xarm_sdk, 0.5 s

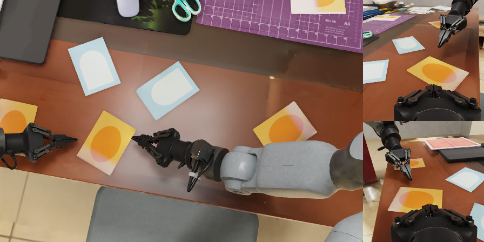R 352 120 46, 15 86 -48, 99 -17 1, 4. L 324 270 26, 31 -82 -48, -94 -35 0, 4. Camera 128 -39 1301, 22 4 -97, 19 -98 0
right.set_servo_cartesian([352.4, 120.5, 46.3, 179.0, -61.0, 81.1])
right.set_gripper_position(39)
left.set_servo_cartesian([323.7, 269.7, 26.2, 179.4, -61.0, -68.8])
left.set_gripper_position(36)

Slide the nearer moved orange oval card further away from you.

right.set_servo_cartesian([349.8, 119.3, 15.9, 179.3, -60.8, 81.1])
right.set_gripper_position(34)
left.set_servo_cartesian([323.0, 268.6, 17.0, 180.3, -61.2, -69.6])
left.set_gripper_position(27)
